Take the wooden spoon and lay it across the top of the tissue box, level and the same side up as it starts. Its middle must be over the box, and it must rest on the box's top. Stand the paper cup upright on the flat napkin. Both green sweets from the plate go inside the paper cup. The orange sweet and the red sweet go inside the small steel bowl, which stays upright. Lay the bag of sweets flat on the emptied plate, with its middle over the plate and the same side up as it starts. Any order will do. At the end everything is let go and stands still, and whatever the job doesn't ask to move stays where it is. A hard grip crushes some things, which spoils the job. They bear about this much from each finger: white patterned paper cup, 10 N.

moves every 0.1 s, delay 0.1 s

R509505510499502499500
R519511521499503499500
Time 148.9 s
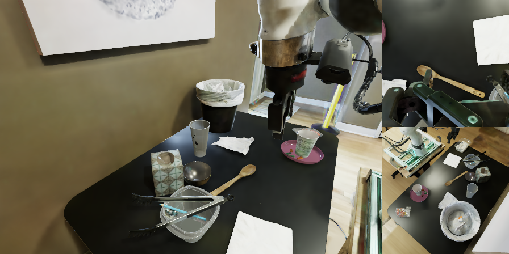C528 R555557350523596516446526420088e647452305

R528515531498505499500
R523512528499504499500
R524512530497506498500
R525512531496509498500
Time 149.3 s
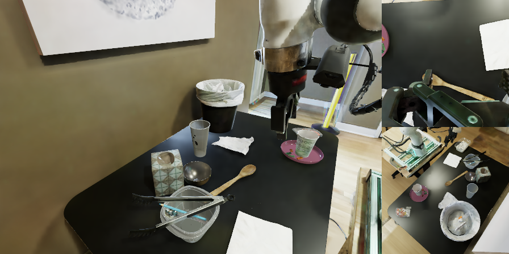C528 R562561356527596511441525423088e646452306

R528513534495512497500
R530516538493515496500
R531518539491517495500
R526515533492515495500
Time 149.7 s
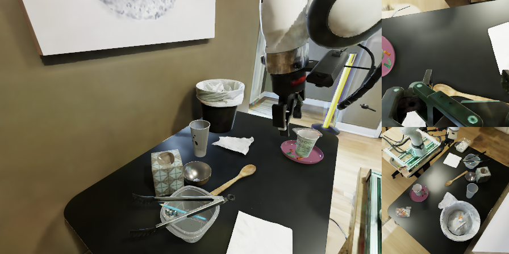C528 R570566365530595501431523432088e644451309

R527515532491515495500
R526513533490516495500
R522510529491514496500
R524510532490516496500
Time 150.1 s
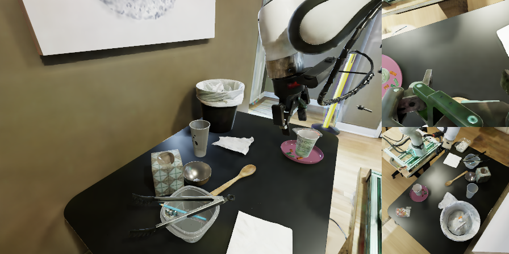C528 R578571374532594488421520442088e639450315

R525511532489517496500
R523509529490515497500
R524511530489517497500
R524512531488518498500
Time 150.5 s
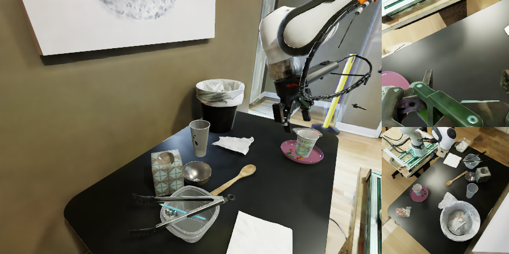C528 R586575382532592476413519455088e634450323

R520510527489516499500
R521511529488517500500
R522512530487518500500
R519510527488516500500
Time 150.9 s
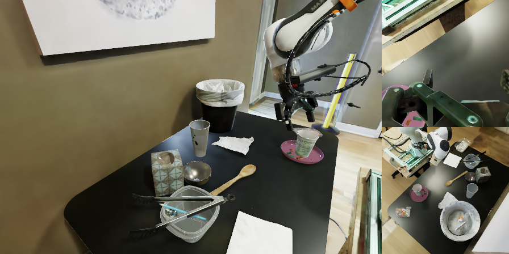C528 R594579390528589463406517469088e630451333

R521511529487517501500
R522512531487518502500
R518510528488516502500
R521511531488517503500
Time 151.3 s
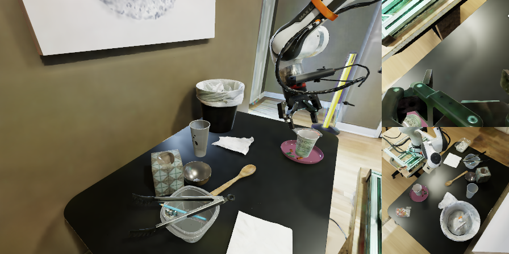C528 R601584398520584450402514485088e627454344

R521512533487518503500
R518510529489516503500
R517510528490514504500
R515509526491513504500
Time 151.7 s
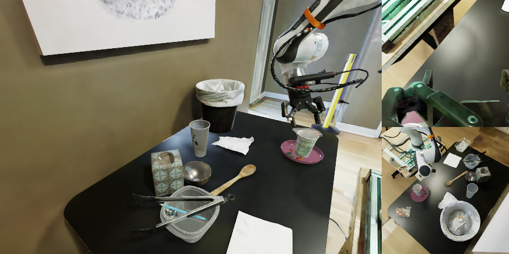C528 R608588406509580440401511500088e626458355

R514507524491512504500
R514506525491512504500
R515506525491513504500
R515507526491513505500
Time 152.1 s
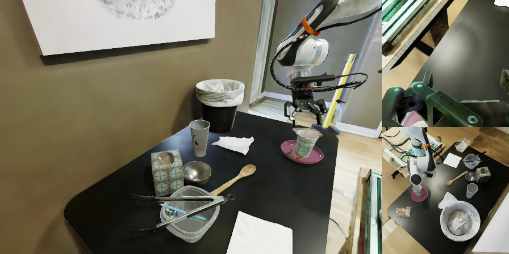C528 R613591412500576435401510512088e626463364

R516508526492513505500
R516508526492513505500
R516508526492513506500
R516507526492513506500
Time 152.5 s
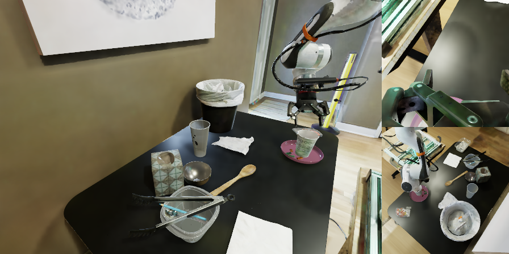C528 R619594418488571431403508525088e628469373

R516507527492513506500
R516507527493512506500
R516508527493512506500
R516508527493512507500
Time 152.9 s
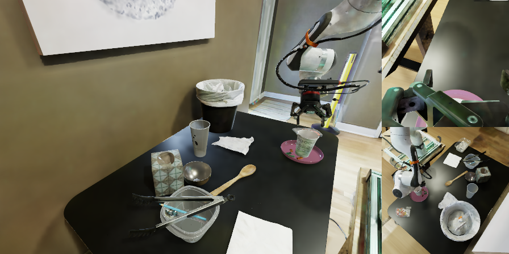C528 R624597424476566429407506536088e632476381

R517508527493513507500
R517508528493513507500
R518508528494513507500
R518507529494513507500
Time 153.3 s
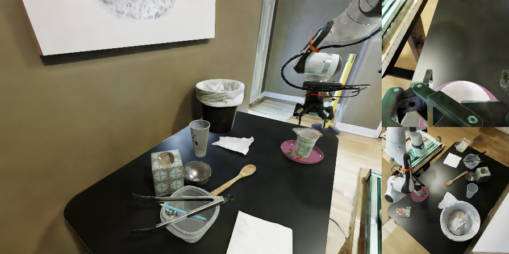C528 R629600430464561429412504548088e637484387

R518508529494513507500
R519508530494513507500
R519508530495511506500
R519508530495510505500
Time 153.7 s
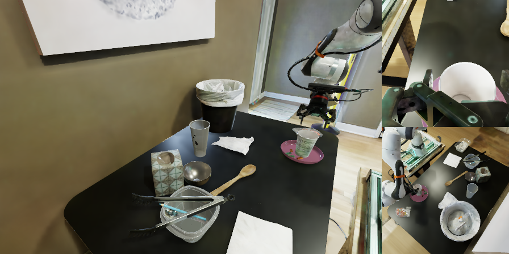C528 R635604436452556432418500558088e643493393

R516507528495508504500
R514506527496507503500
R508503521496505502500
R507501519497504501500
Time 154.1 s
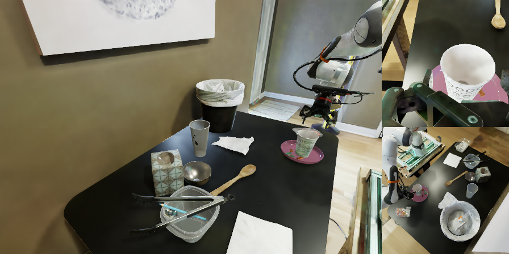C528 R640607442446552434422499563088e648501397

R506500517497504501500
R504498515497503501500
R505498514497503501500
R505498513498503501500
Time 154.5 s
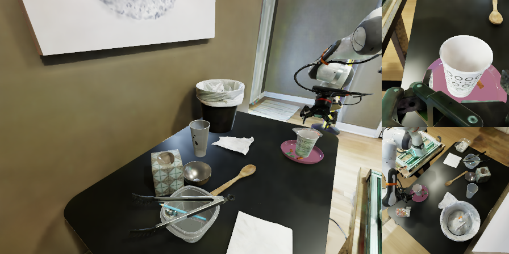C528 R642608445445552434423499564088e650506398

R505498513498503501500
R505498513498503501500
R504498513498503501500
R503498512498503501500
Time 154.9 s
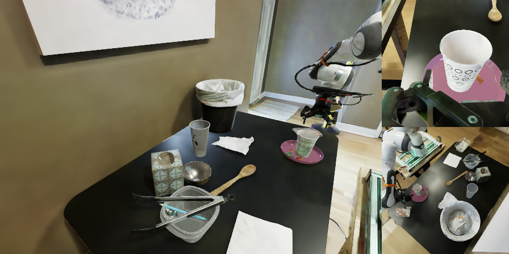C528 R644609447445552434423499564088e651509399

R502497510498503501500
R500496508498502501500
R499495506498502501500
R498494505498502501500
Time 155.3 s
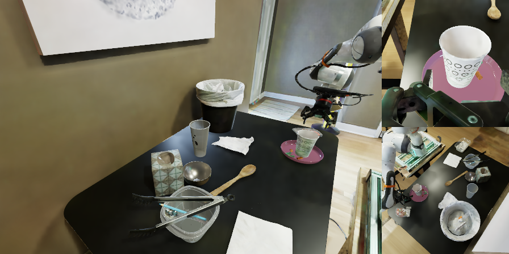C528 R645610448445552435423499564088e652512399

R499494505498502501500
R499494504498503501500
R500495504498502500500
R500497503
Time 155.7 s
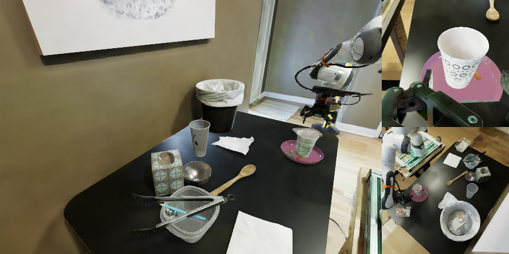C528 R644609449444550435424500565088e653513399

R500499502
hold
hold
hold
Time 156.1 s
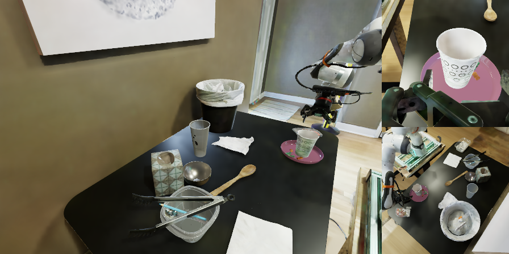C528 R644609450443550435425500566088e654514400

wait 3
R495507495
R491515491
R486522486
R482528482
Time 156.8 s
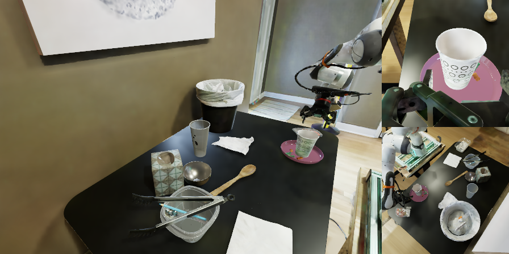C528 R643610449443549434425501566088e653514400

R480528480
R480525478
R482519478
R484514478503499501500
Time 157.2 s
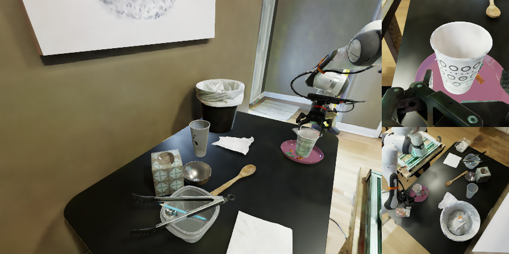C528 R637619444443548433425503566088e650514400

R487510479504500501500
R488507480504500501500
R489505481504499500500
R490503482504499500500
